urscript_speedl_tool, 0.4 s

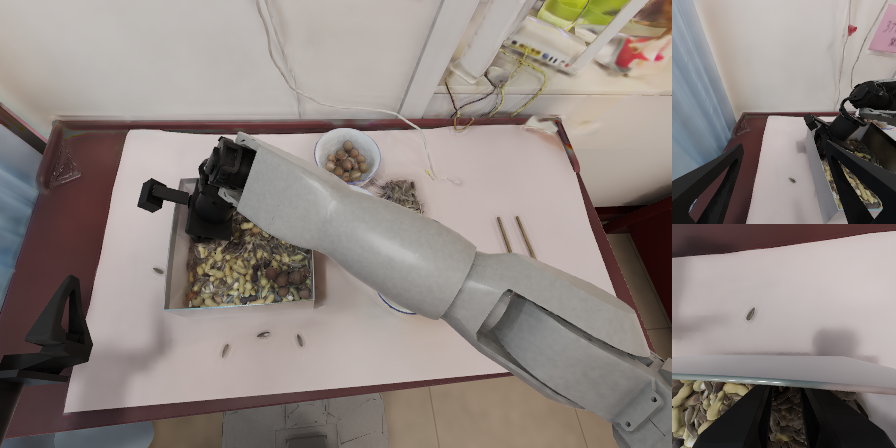R -201 558 206, -49 86 -15, -8 13 99, 26. L -296 359 61, -7 14 99, 100 0 7, 89. Camera 603, 9 92 38, 100 -10 0

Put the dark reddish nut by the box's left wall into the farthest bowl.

speedl(in_tool([-0.005, 0.007, 0.007, 0.00, 0.00, 0.00]), a=5) # right
rq_move(177) # right
speedl(in_tool([0.000, 0.000, 0.000, 0.00, 0.00, 0.00]), a=5) # left
rq_move(3) # left
